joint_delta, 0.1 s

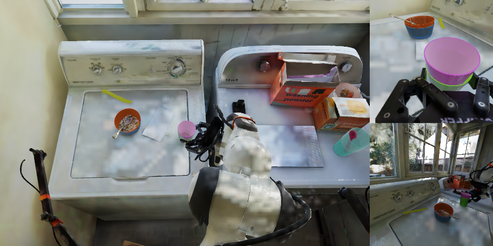R joints -13 26 9 -127 85 119 30, 558 158 60, 23 88 -40, 97 -26 -1, 73. Camera 95 59 1090, 44 10 -89, 24 -97 1

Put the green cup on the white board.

R500488500498495495510459
